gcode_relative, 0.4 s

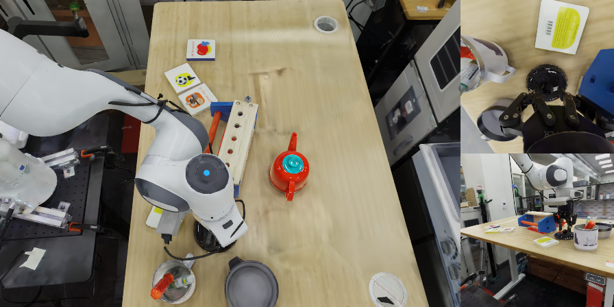R 567 -196 38, 0 0 -100, 25 97 -1, 54. Camera 588 -392 848, 3 45 -89, 100 -6 1

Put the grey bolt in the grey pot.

G91 G1 X0.6 Y-0.2 Z0.4 A0.0 B0.0 C0.0 S53.3
